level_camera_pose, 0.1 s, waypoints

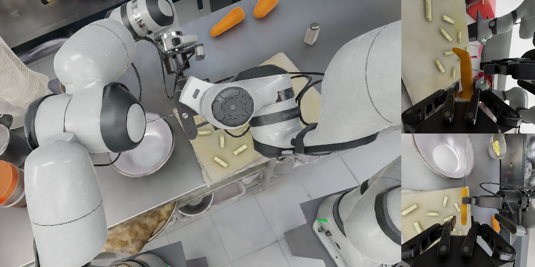R -80 699 397, -23 84 50, -24 -55 80, 44. L -141 740 413, 22 54 -81, 15 -84 -52, 40. Camera 886, -13 91 39, 99 14 0
R480675349477584550476445580044 L465685353522554419515416448040

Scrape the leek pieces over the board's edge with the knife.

R477681352478585547477448582045 L465685353522554419515416448000
